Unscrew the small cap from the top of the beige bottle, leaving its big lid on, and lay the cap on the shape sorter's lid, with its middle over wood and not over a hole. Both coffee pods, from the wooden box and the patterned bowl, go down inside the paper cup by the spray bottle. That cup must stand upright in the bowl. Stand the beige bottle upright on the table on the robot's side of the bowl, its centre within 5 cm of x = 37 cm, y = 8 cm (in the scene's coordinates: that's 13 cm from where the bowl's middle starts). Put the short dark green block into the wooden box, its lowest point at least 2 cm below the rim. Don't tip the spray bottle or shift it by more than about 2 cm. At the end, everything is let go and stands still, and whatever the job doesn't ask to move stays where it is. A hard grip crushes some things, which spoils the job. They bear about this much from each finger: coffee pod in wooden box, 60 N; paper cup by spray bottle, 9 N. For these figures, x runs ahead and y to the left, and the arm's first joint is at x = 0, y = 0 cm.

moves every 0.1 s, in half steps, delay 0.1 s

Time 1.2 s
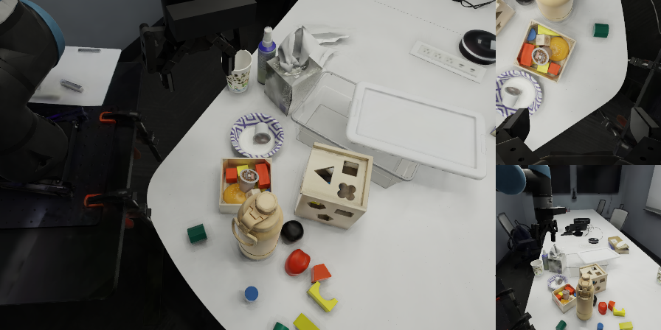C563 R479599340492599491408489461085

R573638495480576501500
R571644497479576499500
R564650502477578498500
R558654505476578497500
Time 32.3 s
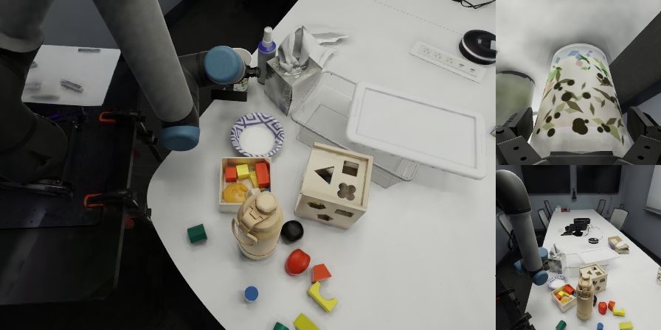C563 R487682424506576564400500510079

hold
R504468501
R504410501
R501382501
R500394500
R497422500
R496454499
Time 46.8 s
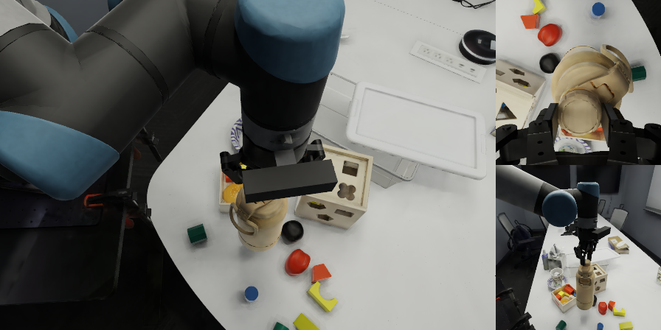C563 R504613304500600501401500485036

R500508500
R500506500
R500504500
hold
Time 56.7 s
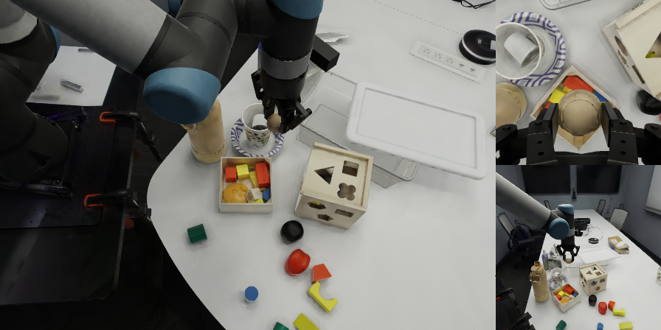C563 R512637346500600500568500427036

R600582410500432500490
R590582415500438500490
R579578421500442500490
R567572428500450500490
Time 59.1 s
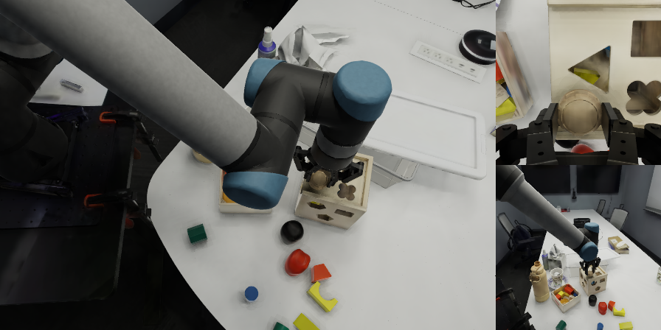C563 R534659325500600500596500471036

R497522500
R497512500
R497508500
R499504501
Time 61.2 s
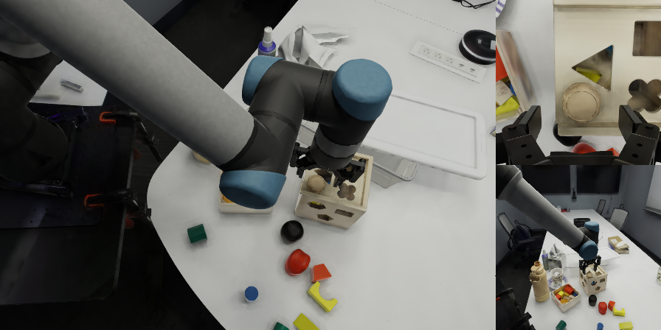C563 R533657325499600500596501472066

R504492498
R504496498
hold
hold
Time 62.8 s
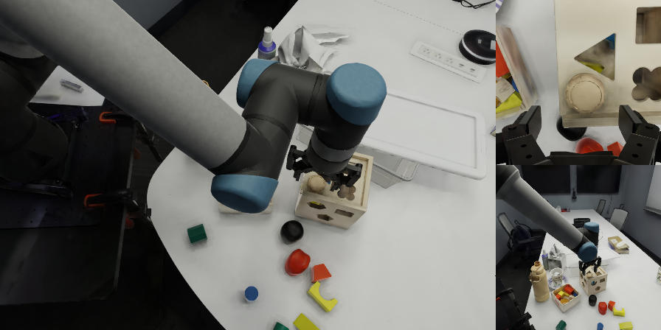C563 R530658322500600500594500466066

R280582390500590500500
R317562417500572500500
R297558431500580500500
R285552450499582499500
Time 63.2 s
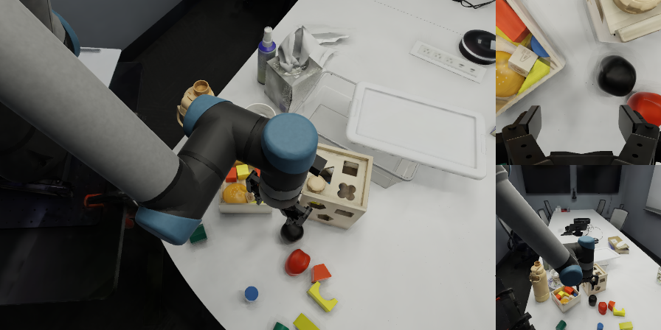C563 R507667310499600500579501438066

R268546464499588499500
R270538483499588499500
R295526497499578499500
R345516506500560500500
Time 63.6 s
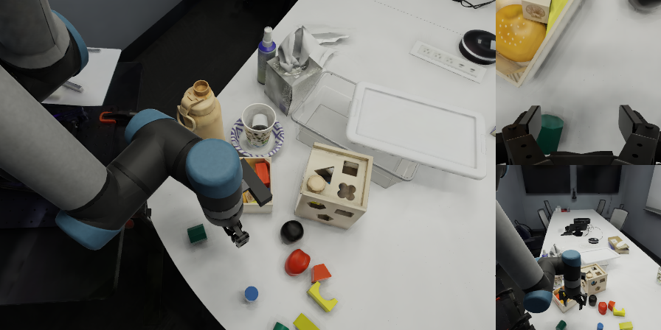C563 R481674305500600500553500415066

R397508508500540500500
R442502506500524500500
R470498502500512500500
R487498502499506499500
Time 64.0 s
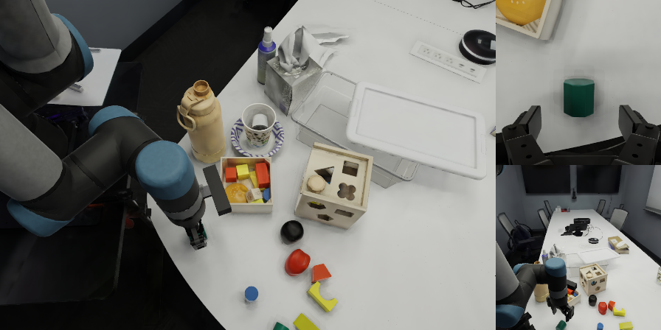C563 R466676305499600500535501406066

R494496500
hold
hold
hold
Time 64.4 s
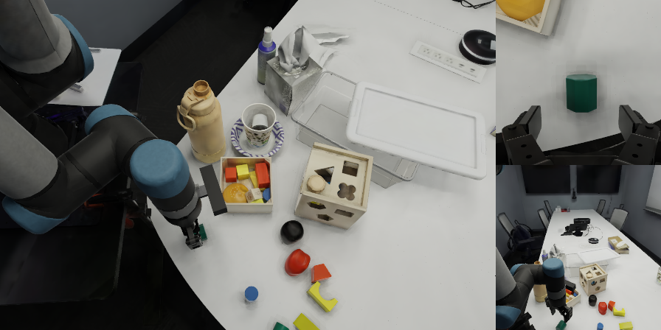C563 R465675306500600500533500406066

hold
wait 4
R503522497
R504570493
R503618494
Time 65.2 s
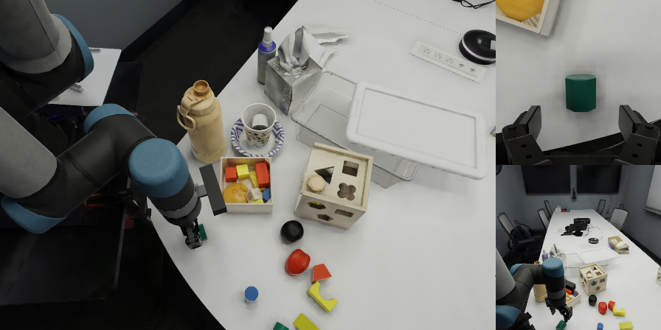C563 R465676305500600500533500406066

R497630497500498500500
R497606500
R496572502
R496542502
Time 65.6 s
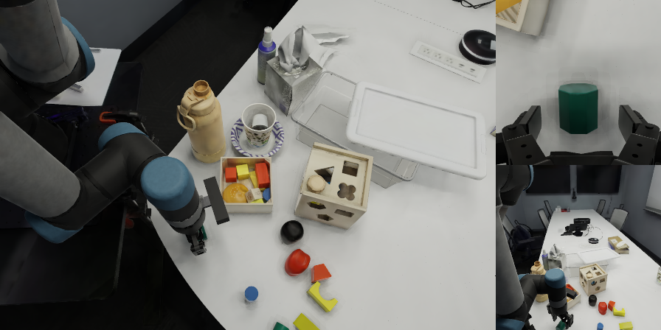C563 R465689305500600500534500406066

R497522500
R497512500
R500506500
hold
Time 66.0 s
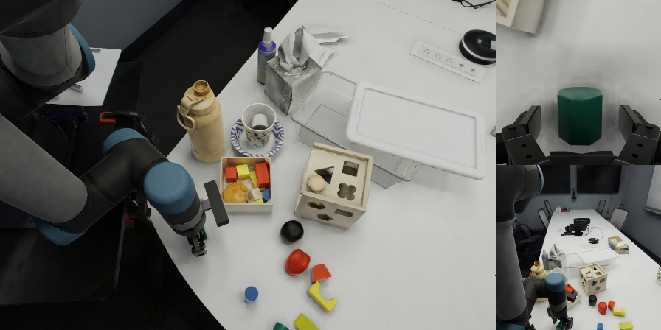C563 R465693305500600500534500406066

hold
hold
hold
hold
hold
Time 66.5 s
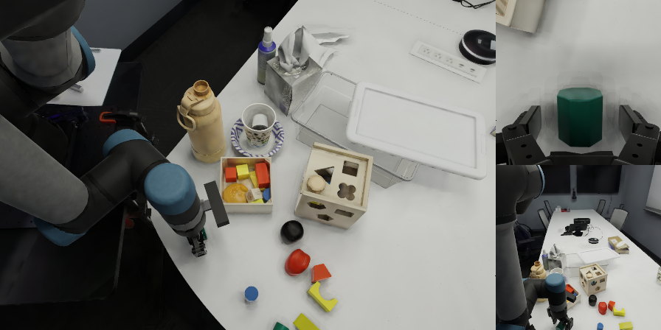C563 R465693305500600500534500406066

hold
hold
hold
hold
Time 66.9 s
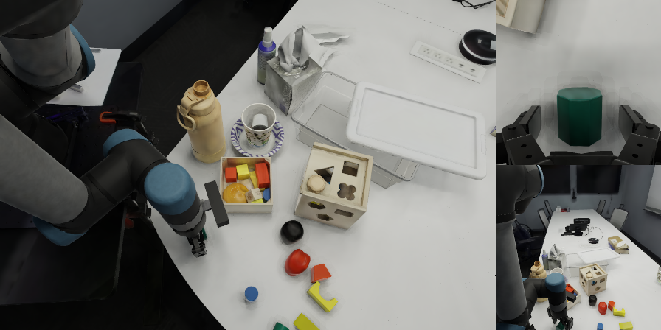C563 R465693305500600500534500406066

R499500501500500500460
R499500501500500500460
R499500501500500500460
hold
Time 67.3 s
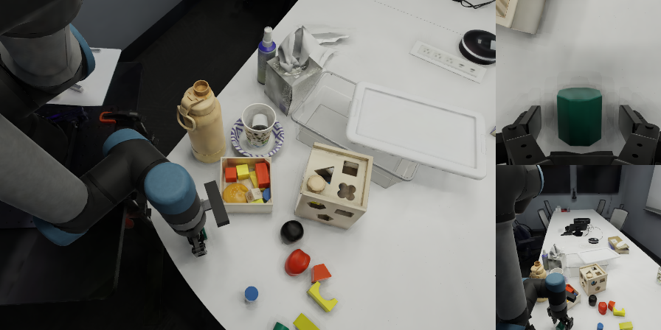C563 R465693305500600500534500406061

R500500500500500500460
R500500500500500500460
R500500500501500501465
R500500500501500501465
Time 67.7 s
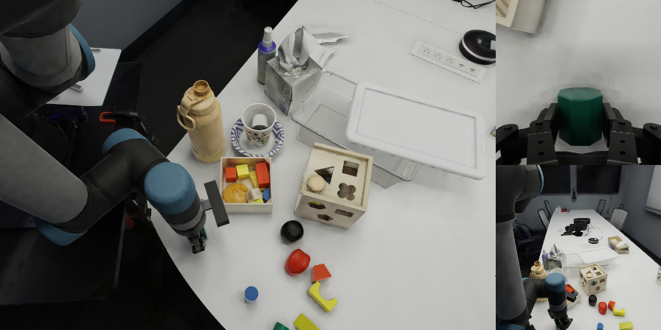C563 R465693305500600500534500406035

R501488499501500501465
R503462497
R504426496
R503394497
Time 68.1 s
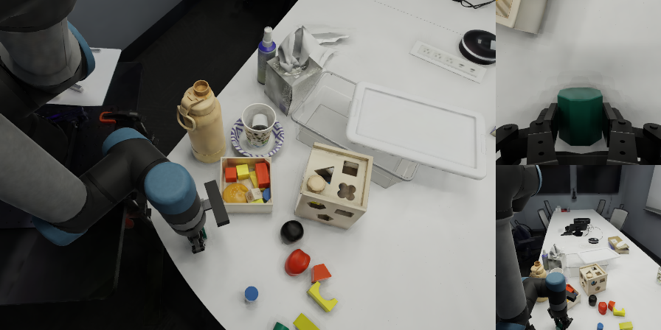C563 R465691305500600500534500406035

R500382500
R496394502
R494424503
R496454502
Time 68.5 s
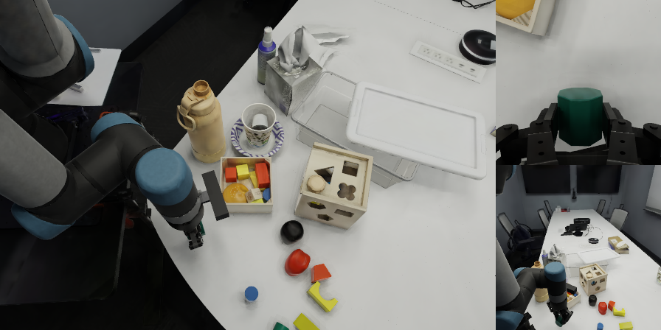C563 R465678305500600500534500406035

R497476503
R499488501
R499496501
hold
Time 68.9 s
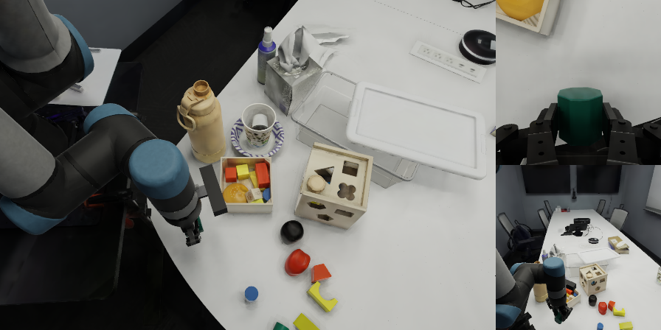C563 R465674305500600500534500406035

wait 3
R506500503
R520500511499506499490
R543500527499512499490
R568502547500520500490
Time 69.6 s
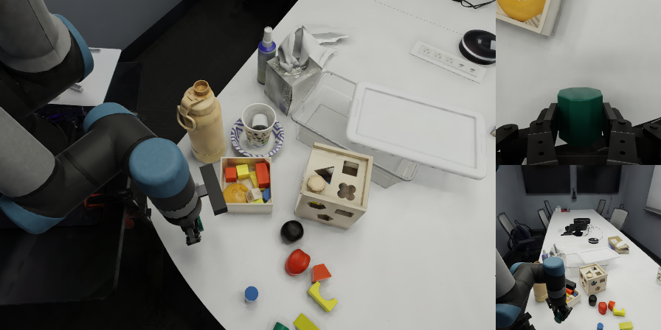C563 R465674306500600500533500406035

R590502568500526500490
R608502590500532500490
R617502609500536500490
R619502625500538500490
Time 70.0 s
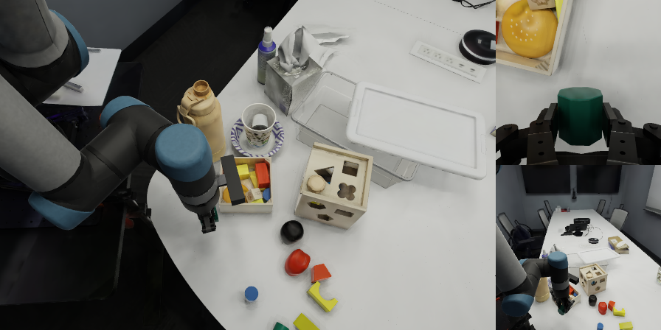C563 R475674313500600500524500403035

R614502633500538500490
R601502632500534500490
R583502619500530500490
R563502594500522500490
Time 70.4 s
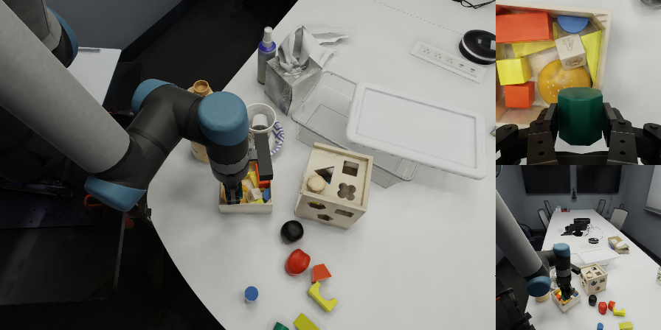C563 R489674328500600500508500400035

R540502562500514500490
R523502537501508501490
R512502519
R506502511
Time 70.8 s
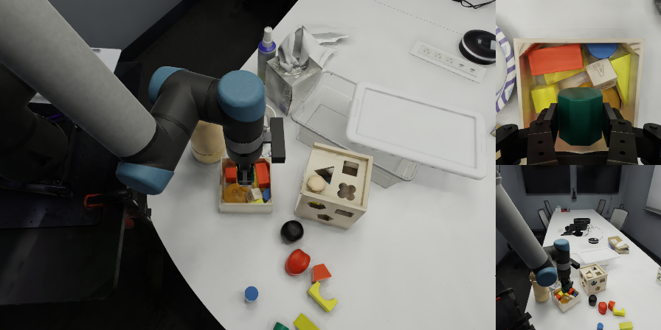C563 R494674336500600500501500400035

R503502506
R503502503
hold
hold
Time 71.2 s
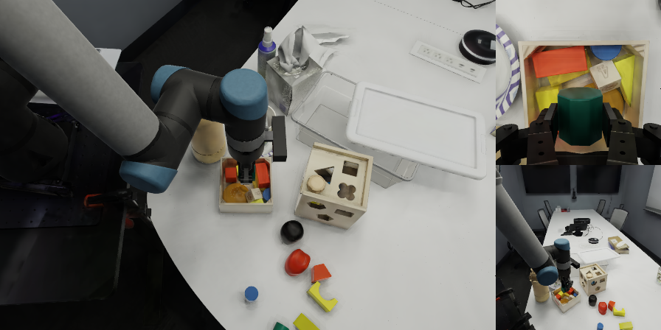C563 R495674337500600500500500400035

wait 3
R500524500
R499568501
R497588503
R497578503
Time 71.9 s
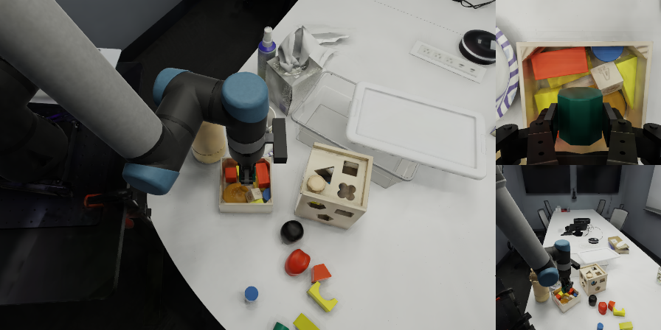C563 R495677338500600501500501400035

R496556502
R497532500
R499516501
R500506500
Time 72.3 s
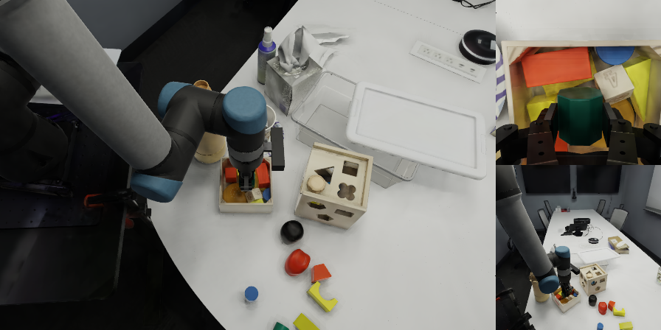C563 R495685338500600501500501400035

hold
hold
hold
hold
R500498500500498500521
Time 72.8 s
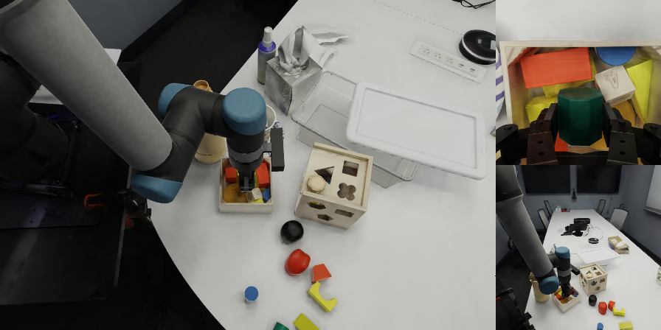C563 R495685338500600501500501400035

R500498500500498500521
R500494500500498500521
R500492500500500500521
R500480500500500500520
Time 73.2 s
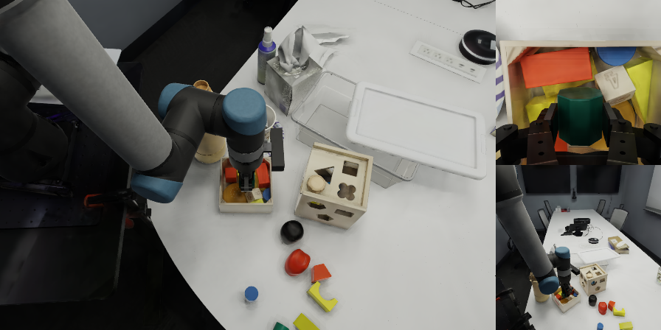C563 R495685338500600501501501400043

R500470500499500499506
R500466500
R500460500
R499456499
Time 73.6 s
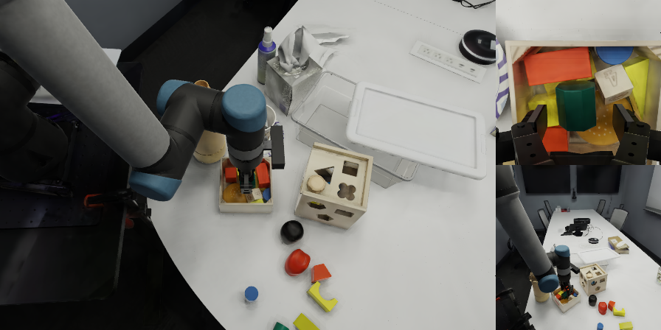C563 R495683338500600500501500400056

R499458499
R499454499
R499454499
R500456500
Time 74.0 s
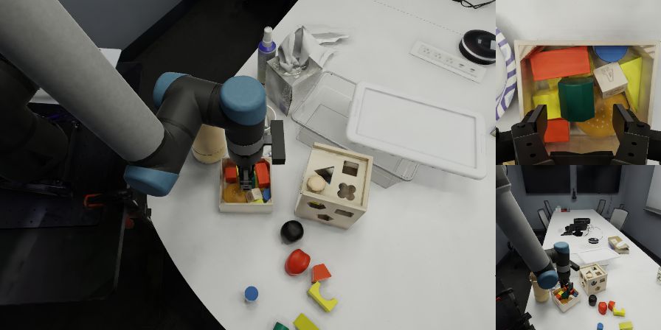C563 R495678338500600500501500400056

R500454500
R500454500
R500456500
R500466500
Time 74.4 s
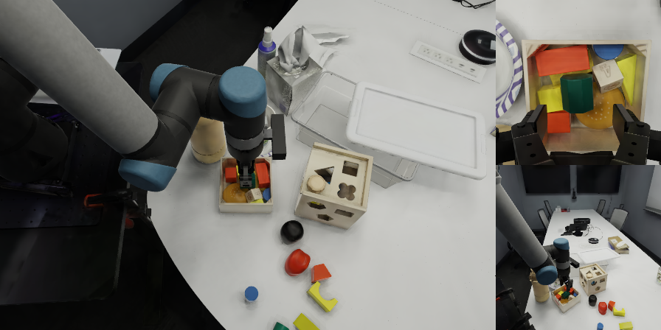C563 R495673338500600500501500400056

R501476499
R501486499
R503492497
R503496497
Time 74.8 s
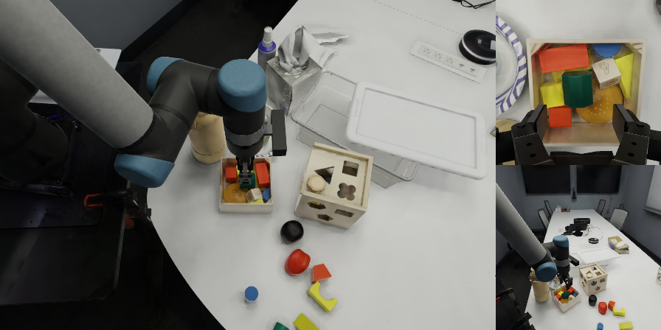C563 R494669338500600500501500400056

hold
hold
hold
hold
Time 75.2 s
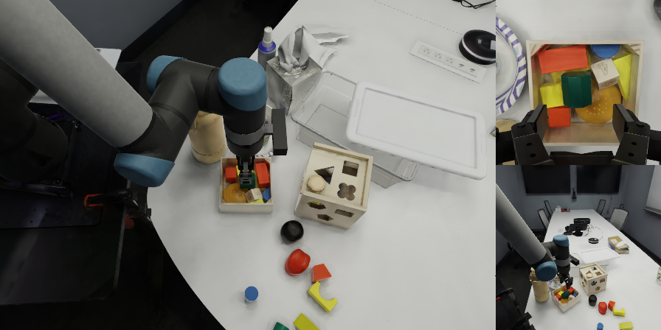C563 R495669338500600500501500400056

hold
hold
hold
hold
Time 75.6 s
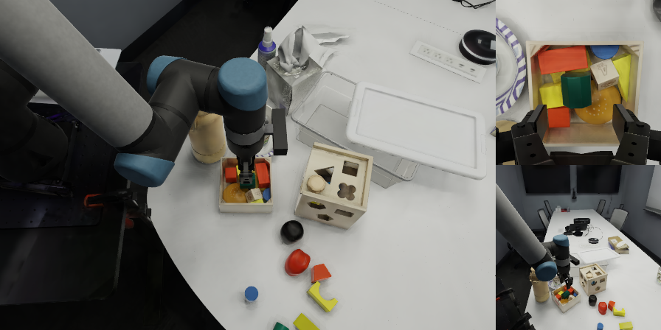C563 R495669338501600500501500400056

hold
hold
hold
hold
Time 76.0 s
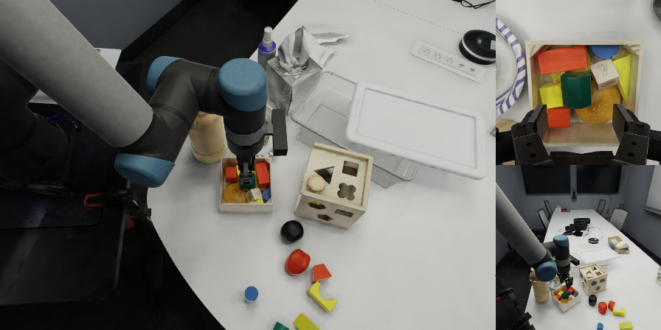C563 R495669338500600500501500400056

hold
hold
hold
hold
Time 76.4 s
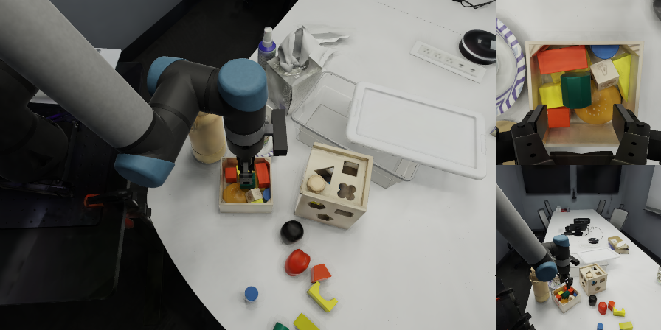C563 R495669338500600500501500400056

done
